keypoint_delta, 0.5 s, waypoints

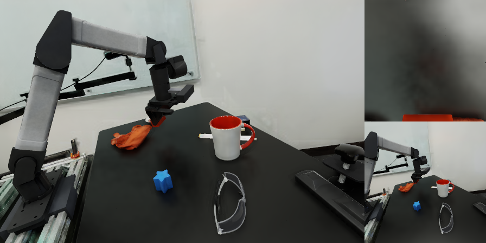R -133 250 622, -2 99 12, -40 10 -91, 57. Camera 335, -6 41 91, 99 16 0

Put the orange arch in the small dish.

R443494639480490503482482604
